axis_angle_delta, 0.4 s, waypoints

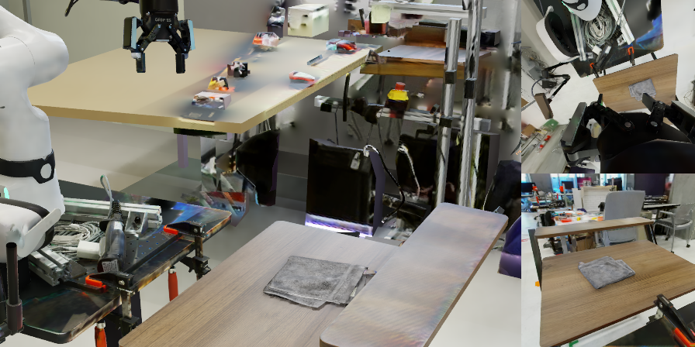R 311 77 427, 14 -21 -97, 34 93 -15, 88. Camera 1220 -1133 782, -46 81 -35, 87 49 0

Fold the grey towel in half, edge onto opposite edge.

position: 2.8 1.9 -2.3; rotation: 0.28 0.25 0.93 3.0; gripper: 4.4
